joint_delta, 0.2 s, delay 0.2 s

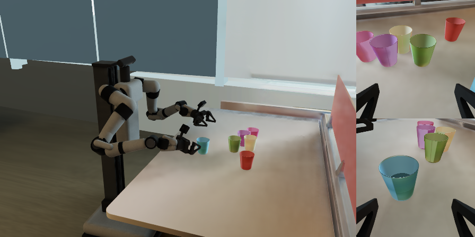R joints 20 46 20 -136 34 25 -48, 498 -157 93, 54 80 -26, 83 -56 1, 89. L joints 12 33 -5 -149 31 45 7, 533 107 128, 89 -36 -26, -38 -93 0, 89. Torso joints 492. Base. Camera 890 -1692 821, -28 90 -34, 95 30 0

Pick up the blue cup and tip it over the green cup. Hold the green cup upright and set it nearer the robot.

R510486458503478460516500 L460428405639389411497499
